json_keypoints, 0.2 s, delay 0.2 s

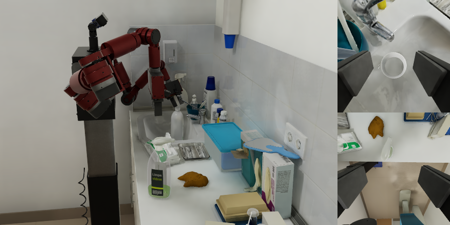R 262 -505 413, 3 -1 -100, 2 -100 1, 78. L 481 315 151, 37 -36 -86, -71 -71 -1, 58. Camera 138 -1767 859, 13 93 -34, 99 -13 0
{"right": {"points": [258.7, -503.8, 532.8, 260.8, -456.5, 412.2, 262.9, -554.1, 413.5]}, "left": {"points": [436.9, 358.5, 254.0, 453.2, 287.8, 150.8, 508.6, 343.1, 151.2]}}

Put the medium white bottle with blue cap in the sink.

{"left": {"points": [467.3, 357.4, 355.2, 496.4, 293.4, 250.3, 538.7, 359.7, 251.1]}}
